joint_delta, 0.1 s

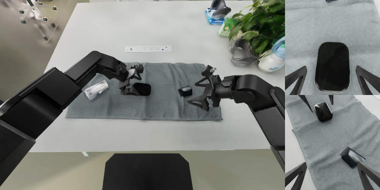R joints -6 33 11 -102 -46 43 61, 474 -178 117, 33 62 -71, 86 -50 -3, 93. L joints 42 -20 -48 59 22 -68 -28, 556 50 42, -6 -65 -76, -100 9 1, 90. Torso joints 64. Base. Camera 215 27 557, 49 1 -87, 0 -100 -1

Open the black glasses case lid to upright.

R439457555563528558476499 L466467533544533538492501 B500500500
